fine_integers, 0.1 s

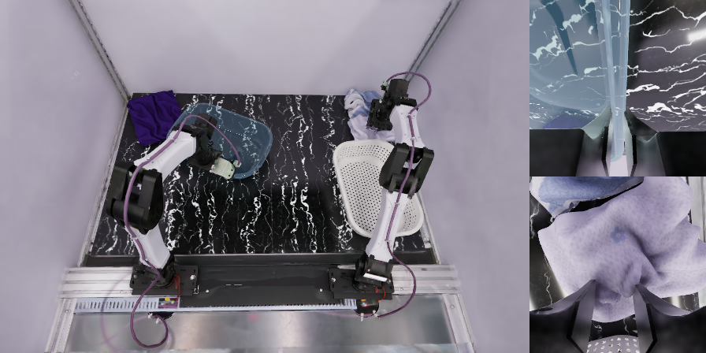R 570 -421 70, 53 -9 -84, -19 -98 -1, 39. L 373 226 81, 19 -9 -98, -90 38 -21, 11. Camera -147 31 958, 47 -3 -88, 1 -100 4
57011,-42102,6979,29634,-2907,8691,3855,37284,22562,8130,-16676,25222,-2693,1140

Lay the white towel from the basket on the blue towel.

57485,-41972,7139,29496,-2883,8924,0,37280,22565,8129,-16676,25222,-2690,685
